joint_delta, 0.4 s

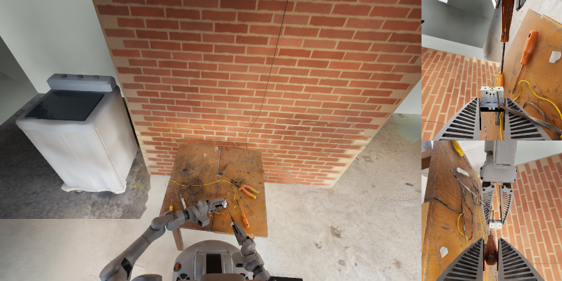R joints -129 -29 -7 -137 -68 -4 -8, 379 -116 137, 93 34 -17, 23 -13 96, 23. L joints 56 50 40 -102 35 -25 -11, 522 -50 125, 46 -84 -28, -31 15 -94, 39. Camera -93 46 1293, 70 -2 -71, -1 -100 2

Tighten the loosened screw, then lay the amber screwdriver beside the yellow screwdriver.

R483459504446405457563490 L498503496496498504494489
